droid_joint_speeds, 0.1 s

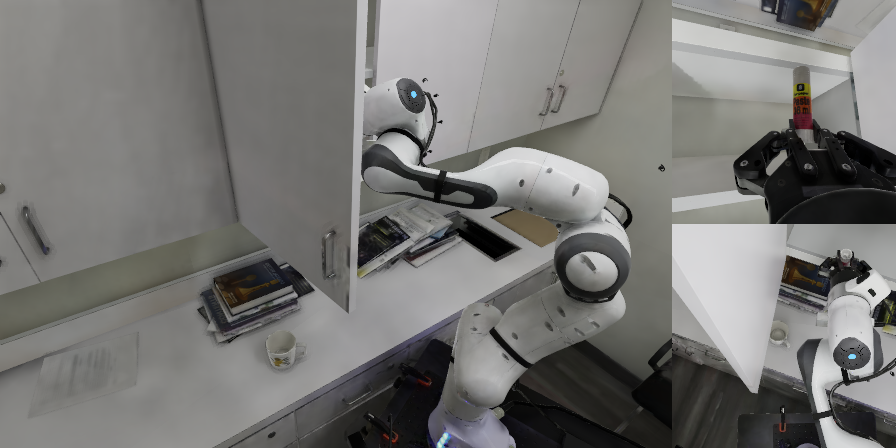R joints 17 -36 -17 -121 -27 146 18, 543 -72 690, 86 -13 -50, 16 99 1, 30. Camera -58 636 1056, 48 -67 -56, -81 -59 0

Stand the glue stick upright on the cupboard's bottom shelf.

[-0.01, 0.35, -0.05, 0.25, -0.01, 0.07, 0.04, 1.00]
